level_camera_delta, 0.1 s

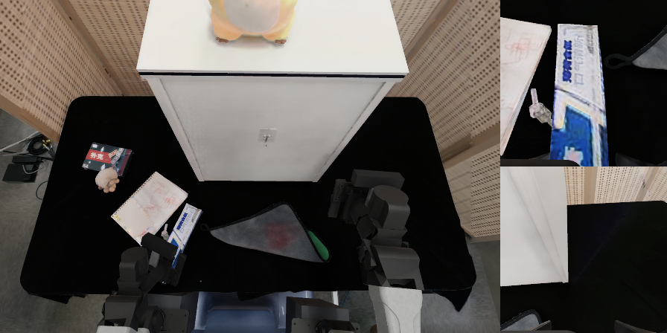R 258 671 172, 6 64 76, 100 -1 -8, 73. L -231 884 36, 28 77 58, 91 -1 -42, 74. Camera 901, 1 93 37, 100 -1 0

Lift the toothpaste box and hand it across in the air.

R500500500 L498496506503498501500
